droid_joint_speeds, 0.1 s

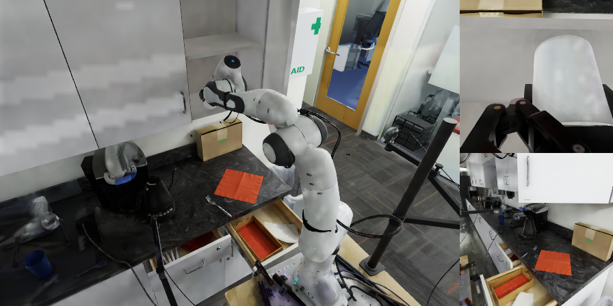R joints 21 20 -20 -79 9 141 -3, 821 64 754, 67 3 -74, -5 100 -1, 71. Camera -352 551 1360, 71 -36 -61, -46 -89 0

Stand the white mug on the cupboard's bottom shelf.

[-0.12, 0.38, 0.02, 0.53, 0.08, -0.21, 0.02, 0.65]
